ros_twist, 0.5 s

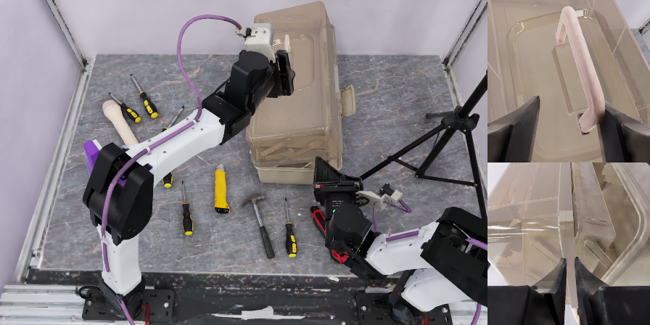R 286 -129 166, 100 -9 0, -3 -26 -97, 10. L 476 -33 254, 89 -39 -25, -31 -90 30, 53. Camera -169 17 962, 50 3 -87, 2 -100 -3

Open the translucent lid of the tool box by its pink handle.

right_twist: {linear: {x: 0.000, y: 0.001, z: 0.001}, angular: {x: -0.02, y: 0.02, z: 0.00}}
right_gripper: {position: 0.000}
left_twist: {linear: {x: 0.001, y: 0.076, z: 0.013}, angular: {x: 0.07, y: 0.02, z: 0.11}}
left_gripper: {position: 0.051}
